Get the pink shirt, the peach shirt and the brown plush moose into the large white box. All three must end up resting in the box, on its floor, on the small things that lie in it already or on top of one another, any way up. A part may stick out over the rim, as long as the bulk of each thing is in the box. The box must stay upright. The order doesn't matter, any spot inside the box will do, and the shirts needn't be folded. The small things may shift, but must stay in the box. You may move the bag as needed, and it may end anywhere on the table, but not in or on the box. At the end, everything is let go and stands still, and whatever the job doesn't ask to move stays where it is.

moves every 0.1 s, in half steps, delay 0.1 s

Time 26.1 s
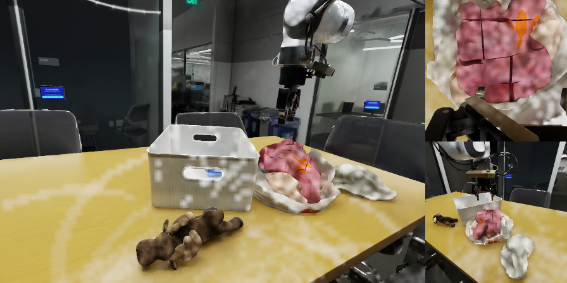C515 R561536417500600499442500418087e614426319

R520520518500496500500
R517520518
R515520517501496502500
R513520518503496501500
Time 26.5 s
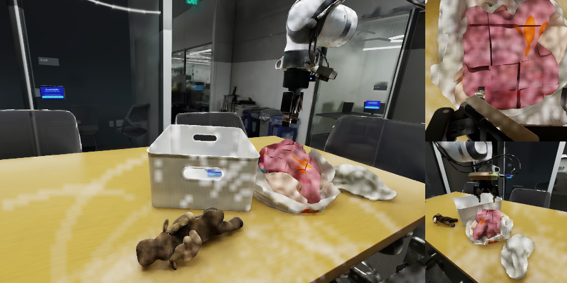C515 R564538418500600499444499417087e615426319

R512518516
R507514512
R504510511
R502508511
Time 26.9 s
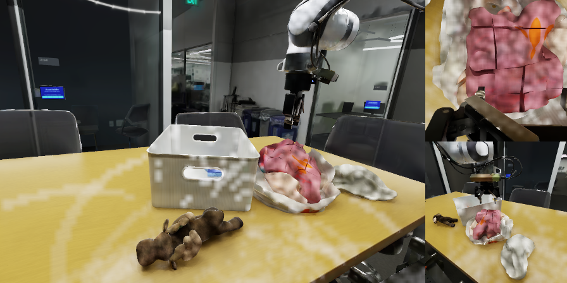C515 R566539419500600499444500417087e615426320

R500508512
R500508512
R501506509
R500506507
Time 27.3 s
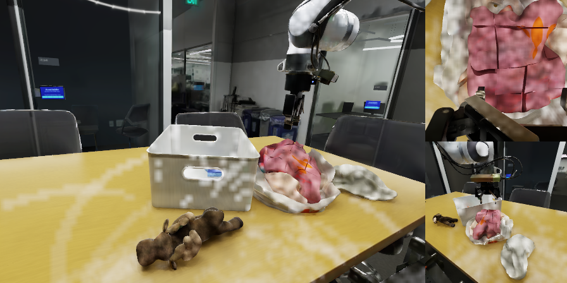C515 R566540420500600500445500417087e614426320

R498502504
R497500502
R496498500
R496498500
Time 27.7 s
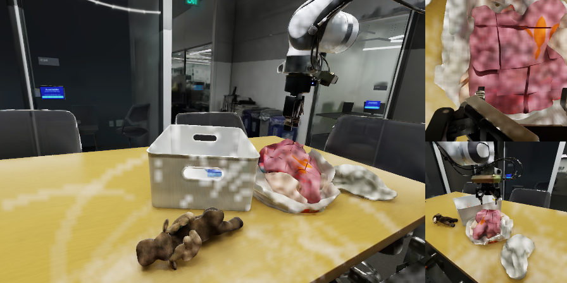C515 R566541420500600500445500417087e614426321

R498498501
hold
R502498503
hold
hold
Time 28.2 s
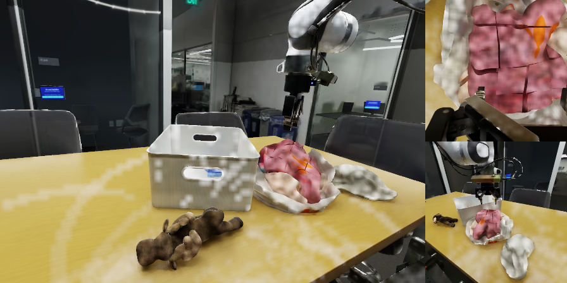C515 R566540420500600500445500416087e614426321

hold
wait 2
R498506501499484498468
R498512504499470498468
R497518506499458498472
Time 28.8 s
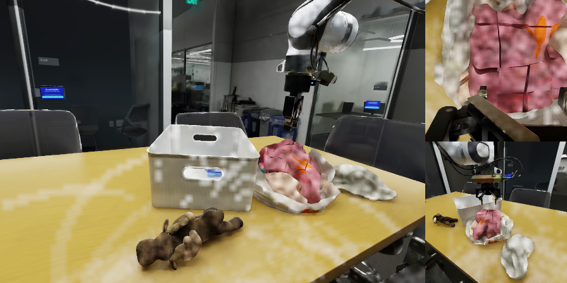C515 R566540421500600500448500415078e614426321

R495522508500454500483
R493524509500452500493
R493524509500450500500
R493524509500450500500
